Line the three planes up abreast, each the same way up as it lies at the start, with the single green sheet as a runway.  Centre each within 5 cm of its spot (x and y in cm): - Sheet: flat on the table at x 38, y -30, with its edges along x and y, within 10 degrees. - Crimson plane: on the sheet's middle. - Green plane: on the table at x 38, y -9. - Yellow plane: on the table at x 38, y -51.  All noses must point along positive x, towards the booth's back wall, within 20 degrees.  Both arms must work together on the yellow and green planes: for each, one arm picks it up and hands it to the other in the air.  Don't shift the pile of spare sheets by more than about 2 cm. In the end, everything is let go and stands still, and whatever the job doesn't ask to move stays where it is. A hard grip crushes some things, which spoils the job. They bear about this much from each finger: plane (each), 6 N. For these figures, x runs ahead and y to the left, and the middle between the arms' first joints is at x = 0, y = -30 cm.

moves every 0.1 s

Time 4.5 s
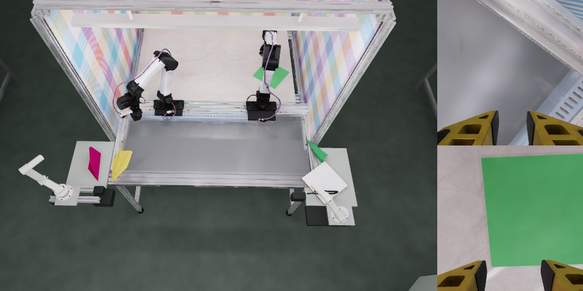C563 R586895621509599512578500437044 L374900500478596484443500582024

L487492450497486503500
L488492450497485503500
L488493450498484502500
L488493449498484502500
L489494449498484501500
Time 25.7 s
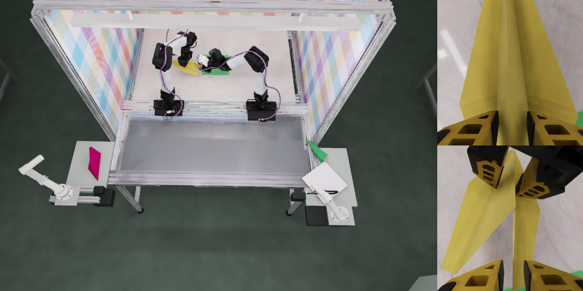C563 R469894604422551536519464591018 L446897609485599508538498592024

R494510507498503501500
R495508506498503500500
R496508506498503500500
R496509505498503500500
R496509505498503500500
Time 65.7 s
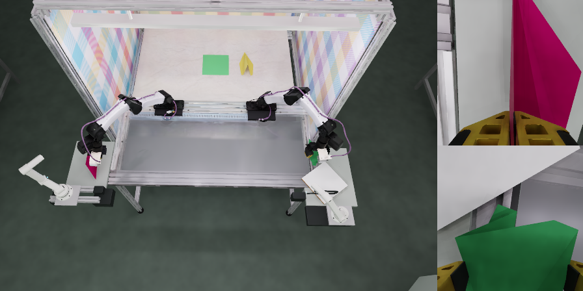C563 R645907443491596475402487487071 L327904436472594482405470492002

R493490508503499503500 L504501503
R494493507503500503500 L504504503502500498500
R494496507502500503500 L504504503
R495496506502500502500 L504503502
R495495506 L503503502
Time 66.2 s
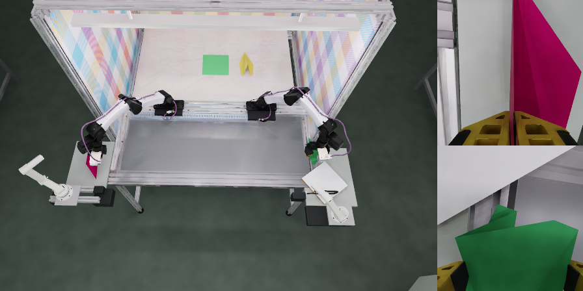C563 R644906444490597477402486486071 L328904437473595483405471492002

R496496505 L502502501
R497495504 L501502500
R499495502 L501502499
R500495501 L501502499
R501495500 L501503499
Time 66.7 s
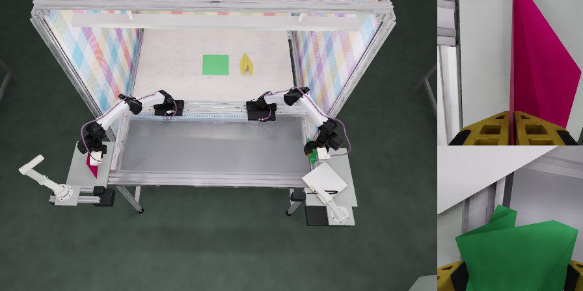C563 R643906445488597479402485486071 L328904437473595484405472491002

R501495500 L501503499
R501495499 L501503499
R501495499 L501502499
R501496500 L500502499
R501496499 L500502499
R501496499 L500502499
R501496500 L500502499
R501496499 L500502499
R501496499 L500502499
R501497500 L500502499
R501498500 L501502500
L501502500
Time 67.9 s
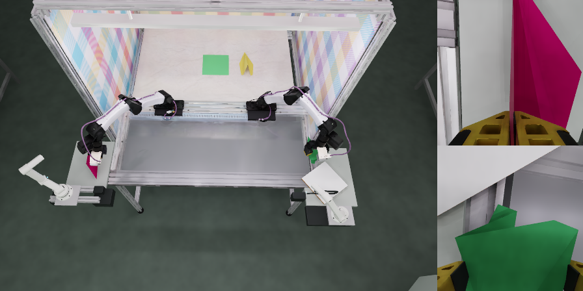C563 R643905445489597478402485486071 L328904437473595483405472491002

hold
hold
hold
R496499503501496499500 L503495500500502500500
R493497506503492497500 L506490501499503500500
R488493514505485493500 L517484503499509499500
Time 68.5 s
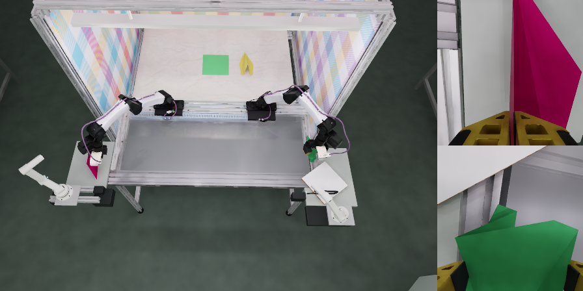C563 R641904448489597480403485482071 L329904436474595484404472493002

R486490516506479490500 L526479506498514497500
R485489518505475488500 L536474512499519496500
R489489519504472486500 L539463515497523497500
R493492522502470486500 L538456519497526499500
R495493524502469487500 L537458524497527499500
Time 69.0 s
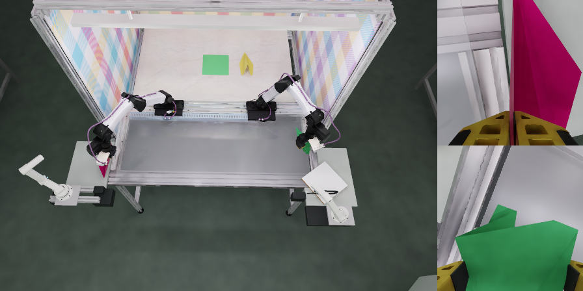C563 R631898458504599486410497456071 L344903438480597489403481514002

R497493525500468487500 L535465529499528499500
R497492526499468488500 L534472534501528499500
R497493528497468488500 L532474538502527500500
R498492529497468489500 L530475540503526501500
R500494527496471490500 L527474544502524501500
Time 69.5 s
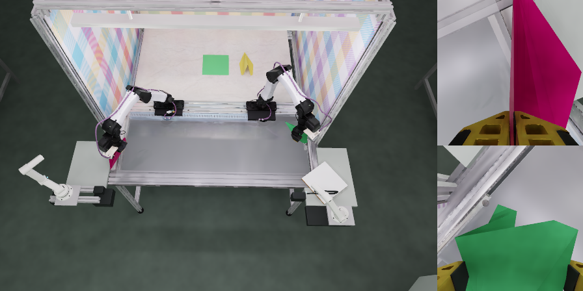C563 R626893471519598489431505428071 L360899448484599498410486541002

R502495523496473491500 L524474546502522502500
R502497521496476492500 L522476547502520502500
R502497521496477493500 L519477549502518502500
R502497522496477493500 L517479550502516502500
R503497522497478493500 L516481551502514502500
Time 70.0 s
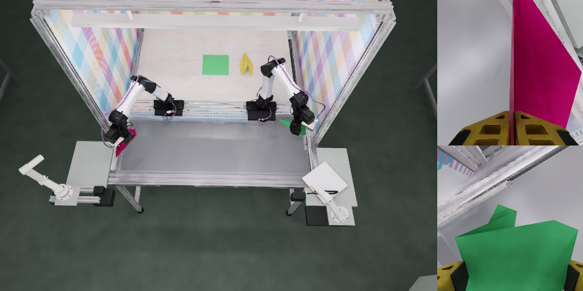C563 R624890480527596489453504412071 L369895463487599505421487560002

R503497524497478494500 L512482553502512501500
R503498527497477495500 L509483555501510501500
R501499529498478495500 L507485555501509500500
R501499532498477496500 L504487557500508499500
R501500534499477497500 L504489556499506499500
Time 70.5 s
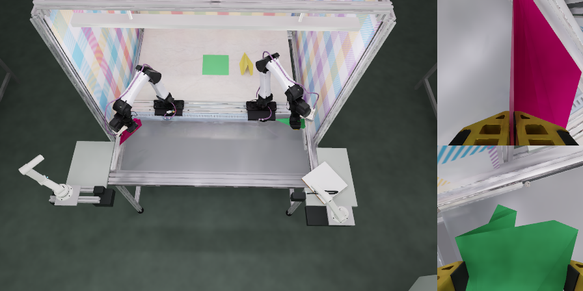C563 R622886488534593488474497403071 L374892480490599507428487568002

R501501535499477497500 L505491555499505498500
R500502536500477498500 L504491553499503499500
R499502536500477498500 L503492552498501499500
R500502535500478498500 L504494552
R499503536500478498500 L505495552498499499500
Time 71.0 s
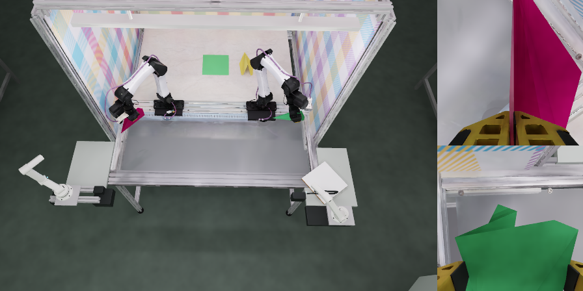C563 R621883499539592489498489401071 L375891499492599507434490574002

R499503536500478499500 L505495552498498499500
R499503535500478499500 L505495551498498499500
R499503535500478499500 L507496551499499499500
R498504535500478499500 L510497552500499499500
R498504534500478499500 L513498551500499499500
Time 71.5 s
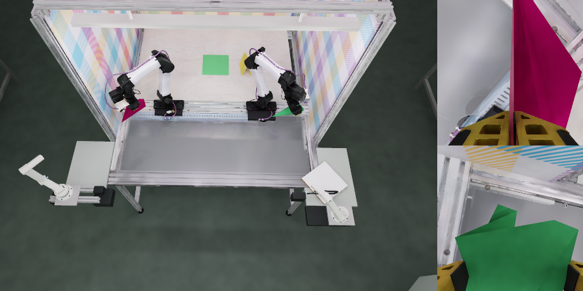C563 R620881510542590492521481404071 L374890517493600504439493579002

R498504534500478499500 L516498552500500499500
R498504533500479499500 L518498551500501499500
R498504533500479499500 L519499549501501498500
R498503533500479499500 L522500548501502498500
R498503532500479498500 L524500547501503497500
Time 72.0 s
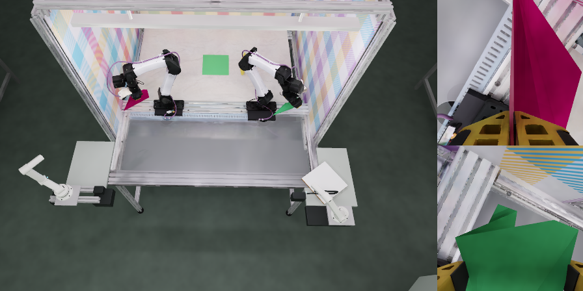C563 R618880520546588495542473414071 L377890536493600504448493585002

R498504531501479499500 L526500545501503498500
R497504534500477498500 L528500543501504498500
R496503538499474498500 L530501541501505497500
R495502540499472497500 L532502540500508496500
R494501540498472496500 L534502538500509496500
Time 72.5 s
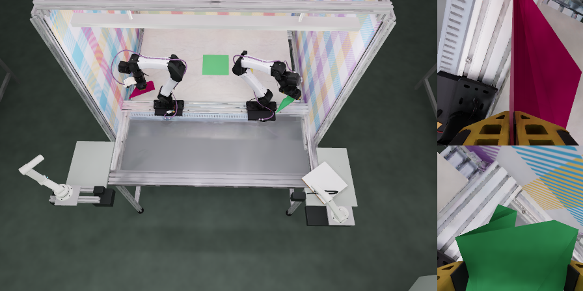C563 R617877532552585502563463432071 L384889554494600505466493594002

R493501538499472496500 L536503536499510496500
R492502538499471497500 L537502533499510497500
R491502537499472497500 L539502529498511497500
R490501537499471497500 L539502526497512497500
R488502536500471497500 L540502524497513497500
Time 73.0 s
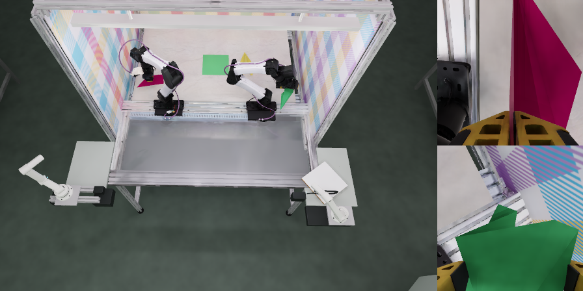C563 R613875546556581516579453461071 L396889571498600506493494600002

R487502534500472497500 L540502522496514498500
R486502533500472497500 L539501520495515498500
R484501534500471498500 L538500520495515499500
R483502531500472498500 L536497520496515501500
R482502530500473499500 L535494522498515503500
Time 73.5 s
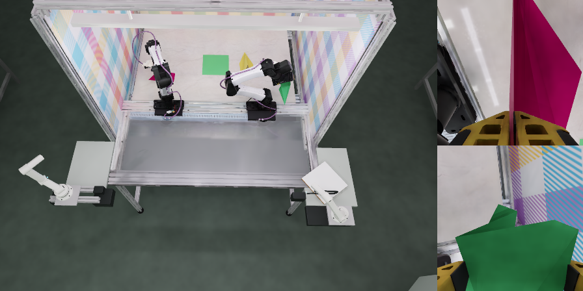C563 R607874558552578535584446494071 L412891581501600499524501597002

R481503526500474499500 L535494523500515504500
R481503525499474499500 L534495523500515504500
R481504522499475499500 L534496524502515504500
R479505522499474499500 L533495526503515505500
R480505520498475499500 L534496527504514505500
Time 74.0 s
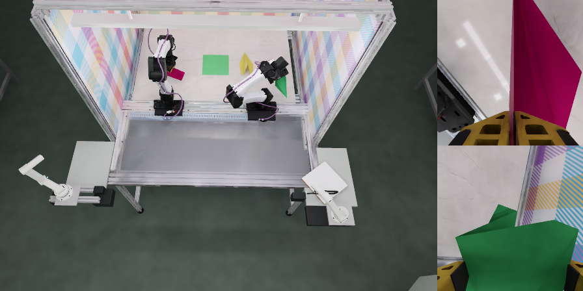C563 R597873568539576552578443525071 L427891590496600496551505586002

R480505519498475499500 L535496528505514505500
R480505519498475499500 L535497527505514505500
R480505518498476499500 L535497527506514505500
R479505519499475498500 L536497526506515505500
R480504519499475498500 L536497526506515505500
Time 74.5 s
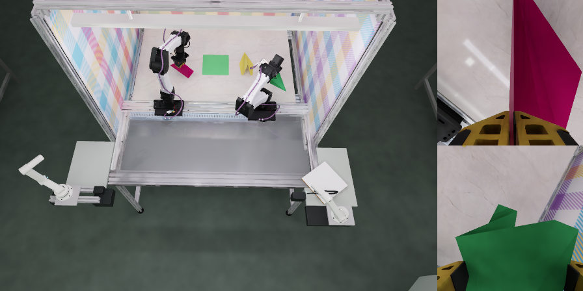C563 R586875574517577561562444554071 L442892600490599499570507571002

R481503520500476498500 L537498526507515505500
R481502522501476497500 L537498526507516505500
R479502525501474497500 L537498525507517505500
R478503526501474496500 L538498525507518505500
R477503527501475496500 L538499525507519505500
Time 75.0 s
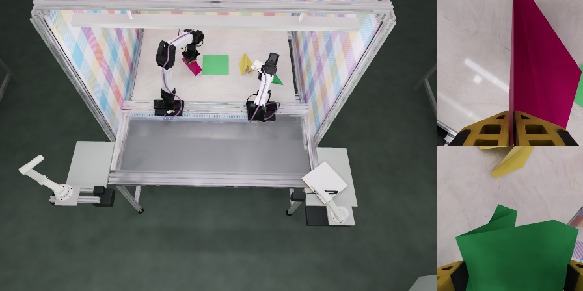C563 R576876577499578563542443571071 L456893609485599506582509556002

R476503527502475496500 L538499525506520505500
R475503528503475496500 L537500525506520506500
R473504528503475495500 L538500525506520506500
R470504528504474495500 L538500524506521506500
R467504528504473495500 L538501524506521506500
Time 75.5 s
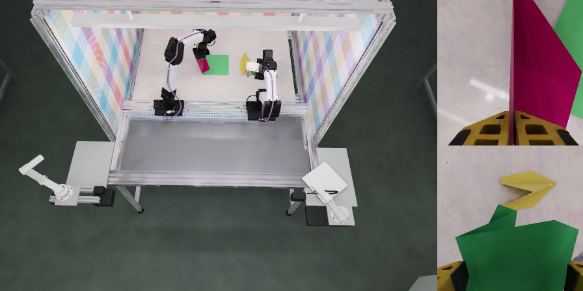C563 R564878583478579557508443582071 L473896619481597515594513533002

R467504527505474496500 L538502524505521506500
R465504527506474496500 L538503524505521506500
R463504525506473496500 L535504522504521506500
R464504524506475497500 L530504517503519506500
R470503521506479498500 L523502512502515505500
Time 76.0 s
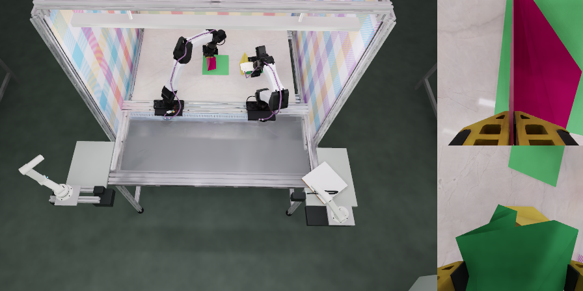C563 R553881588467581549478443579071 L487900628481595523598517510002

R472502519506482499500 L518501507502512504500
R473501516505483500500 L513499504501509504500
R473502515504484500500 L511499502501508503500
R476501514503486501500 L510499501501506503500
R477499513504488502500 L507499498500506503500
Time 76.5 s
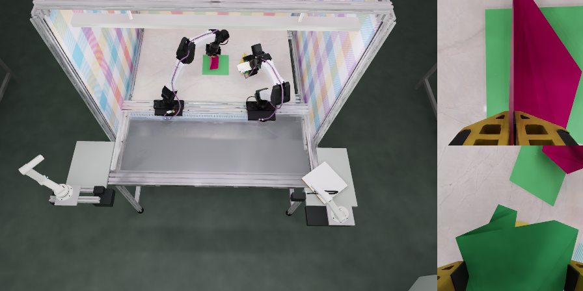C563 R547882591464582545463443574071 L491902632481595525598519502002

R481497511504491503500 L506498497500504503500
R481496511504491503500 L506497496500504503500
R481497511503491503500 L506498496500504503500
R480498511503490503500 L506499496500504503500
R480497511503490503500 L506499495500504503500
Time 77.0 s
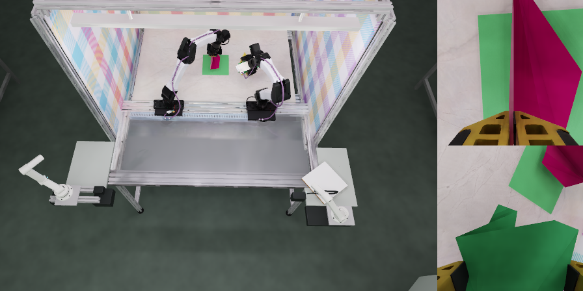C563 R544883592462582543457443570071 L493903633482595526598519499002

R482495510503492504500 L504498495500503503500
R484494510503493504500 L503497494500503502500
R485494509503494504500 L503496494500502502500
R486493509503495505500 L502496494500502502500
R486493509503495505500 L502496494
